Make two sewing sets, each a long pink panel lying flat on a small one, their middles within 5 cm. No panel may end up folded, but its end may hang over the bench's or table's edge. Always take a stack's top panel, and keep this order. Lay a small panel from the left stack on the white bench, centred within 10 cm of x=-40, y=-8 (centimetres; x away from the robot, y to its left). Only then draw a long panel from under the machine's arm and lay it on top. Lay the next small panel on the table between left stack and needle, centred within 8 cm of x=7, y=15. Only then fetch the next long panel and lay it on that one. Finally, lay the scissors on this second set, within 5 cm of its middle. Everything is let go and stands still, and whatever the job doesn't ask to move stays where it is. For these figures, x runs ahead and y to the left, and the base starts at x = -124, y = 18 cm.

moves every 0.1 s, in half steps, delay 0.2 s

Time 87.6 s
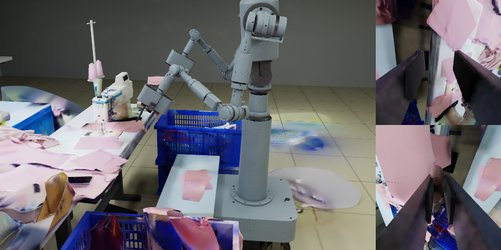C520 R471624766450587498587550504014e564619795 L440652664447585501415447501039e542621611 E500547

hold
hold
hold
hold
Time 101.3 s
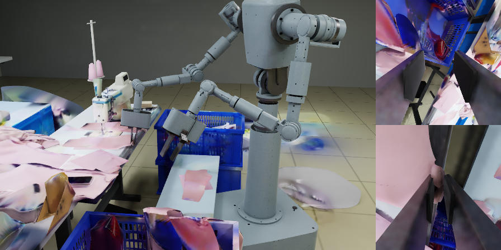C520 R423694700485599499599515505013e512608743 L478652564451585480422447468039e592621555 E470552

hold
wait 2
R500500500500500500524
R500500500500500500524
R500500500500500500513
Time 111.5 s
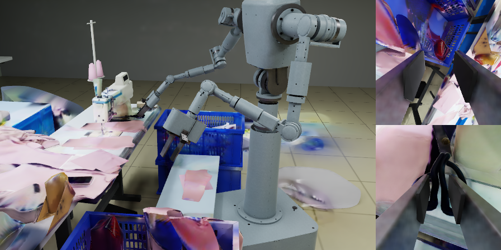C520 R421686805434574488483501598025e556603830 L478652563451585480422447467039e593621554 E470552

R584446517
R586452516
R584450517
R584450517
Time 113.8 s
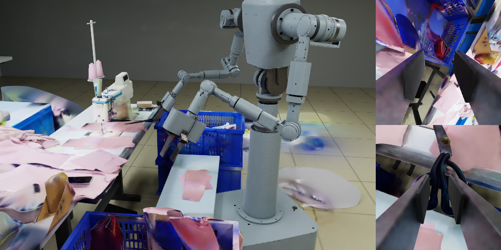C520 R446680754439578487479500598026e571618809 L478652564451585480422447468039e592621554 E470552

R472458412499498506490e464518437
R489482464e488506476
R496496493
hold
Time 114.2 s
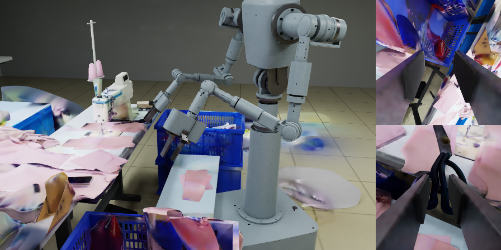C520 R438671728436575484476500597026e560625790 L478652563451585480422447467039e593621554 E470552

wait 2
R494504499e495500497
R472514494500502500490e480502486
R446526490498506500490e460502471
R424534483498508500490e443502458
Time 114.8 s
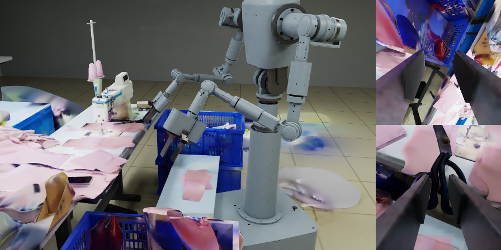C520 R436672728436575484476500597026e558625788 L478652563451585480422447467039e593621554 E470552

R412538476498508500490e430498447
R407542471498508499490e422494443
R400538462500506500490e415488436
R406534461500504500490e417482438
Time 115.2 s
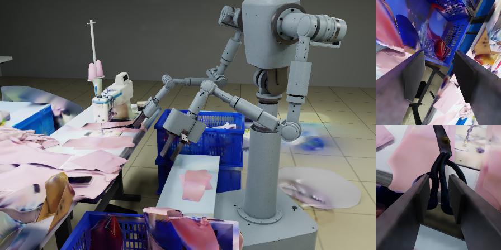C520 R419680725435575488482501598026e546625780 L478652563451585480422447467039e593621554 E470552

R419532462500504498490e422476441
R425522463e429474443
R438514466502502501490e439474453
R454506472e454478464
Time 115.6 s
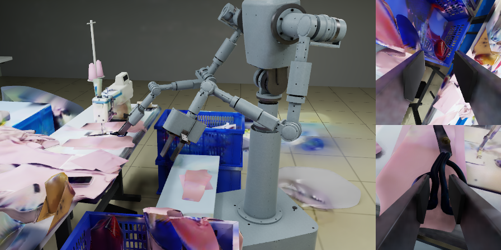C520 R401687718435575490486501599026e530621768 L478652563451585480422447467039e593621554 E470552

R473502482e472486478
R492502494e490494492
hold
hold
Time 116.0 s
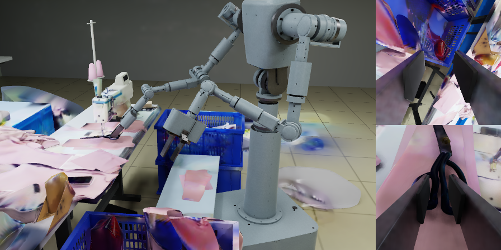C520 R393689713434575491487500599026e522618761 L478652563451585480422447467039e593621554 E470552

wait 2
R500504500
R500508500
R500510500
R500508500
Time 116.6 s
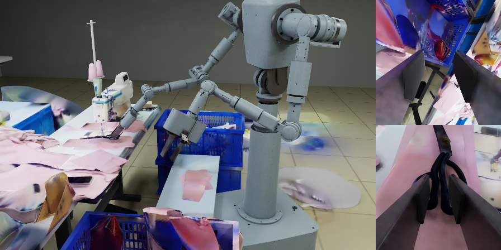C520 R393690713434575491487500599026e521617761 L478652563451585480422447467039e593621554 E470552

R500506500
R500508500
R502508500
R502508500
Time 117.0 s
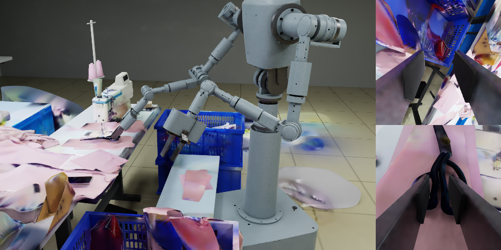C520 R393691713434575491486500599026e521617760 L478652563451585480422447467039e593621554 E470552

R500508500
R500508500
R500508500
R500508498
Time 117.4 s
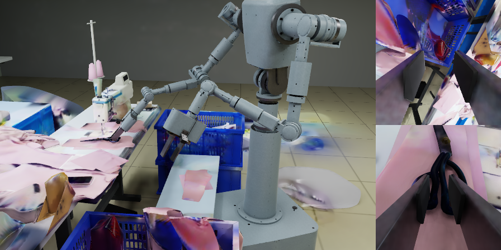C520 R393693713434575491486500599026e521617760 L478652563451585480422447467039e593621554 E470552

R500506500
hold
hold
hold
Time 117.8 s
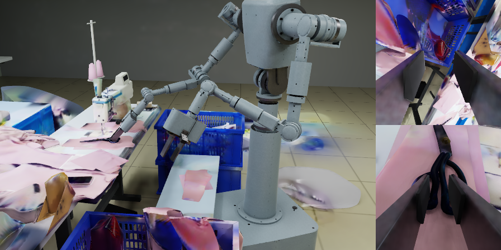C520 R392694713434574491486500599026e521617760 L478652563451585480422447467039e593621554 E470552

hold
R500502500500500500514
R500500500500500500511
R500500500500500500506
hold
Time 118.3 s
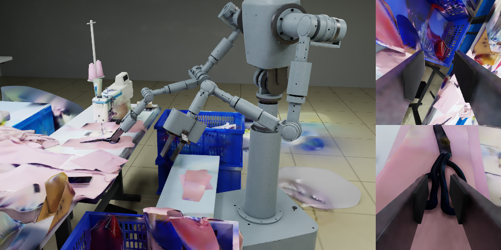C520 R392694713434574491486500599038e521617760 L478652563451585480422447467039e593621554 E470552

hold
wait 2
R509482502
R517462502
R540440511
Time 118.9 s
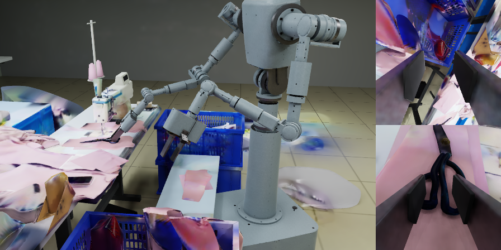C520 R393693712434574491486500599037e522618760 L478652563451585480422447467039e593621554 E470552

R560424520
R570422524
R570424526
R571424528
